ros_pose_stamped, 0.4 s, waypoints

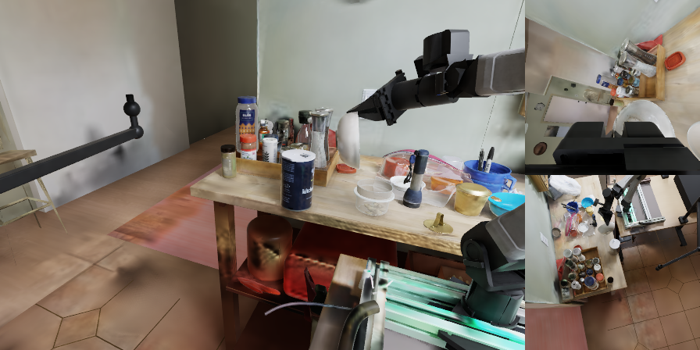R 345 -80 249, 96 -8 -26, -27 -36 -89, 3. Camera -39 482 363, 73 -57 -38, -62 -79 0
pose: {position: {x: 0.3447, y: -0.0797, z: 0.2489}, orientation: {x: -0.644, y: 0.467, z: -0.518, w: 0.316}}
gripper: {position: 0.0034}

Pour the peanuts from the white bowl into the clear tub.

pose: {position: {x: 0.3708, y: -0.0548, z: 0.2384}, orientation: {x: -0.789, y: 0.417, z: -0.447, w: 0.051}}
gripper: {position: 0.0000}
